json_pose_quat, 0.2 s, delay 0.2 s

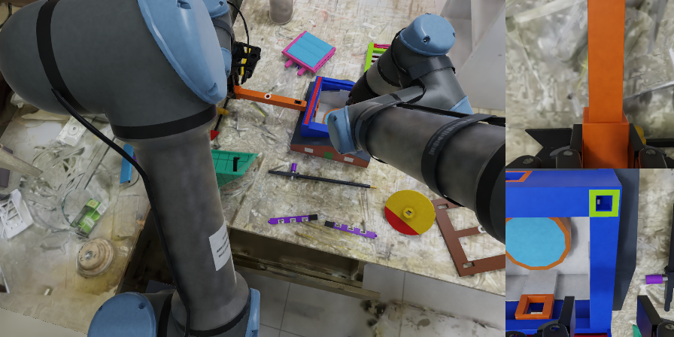R 543 -19 162, 0 34 -94, -100 7 2, 44. L 645 304 82, 0 0 -100, -100 9 0, 29. Camera 91 7 885, 36 21 -91, 23 -96 -13
{"right": {"position": [0.543, -0.019, 0.162], "rotation": [0.118, -0.670, 0.722, 0.124], "gripper": 0.044}, "left": {"position": [0.645, 0.304, 0.082], "rotation": [0.002, -0.676, 0.737, 0.001], "gripper": 0.029}}

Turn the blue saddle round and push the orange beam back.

{"right": {"rotation": [0.118, -0.670, 0.723, 0.124]}, "left": {"position": [0.646, 0.308, 0.082], "rotation": [0.001, -0.676, 0.737, 0.001], "gripper": 0.000}}
